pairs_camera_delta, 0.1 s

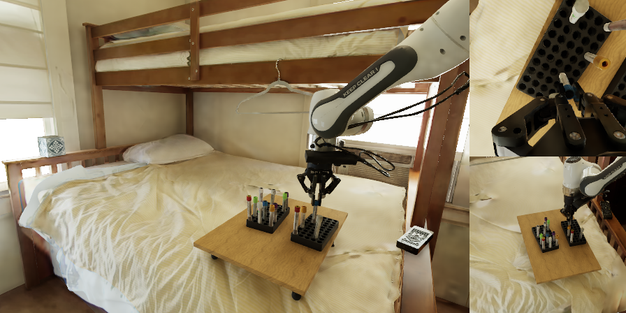R 261 144 812, -2 98 20, -99 -4 10, 16. Camera 617, 3 -98 -22

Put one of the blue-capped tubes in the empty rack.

position x=+0 y=+13 z=+6 rotation rx=+0.9 ry=+0.1 rz=+0.3 grip=-16
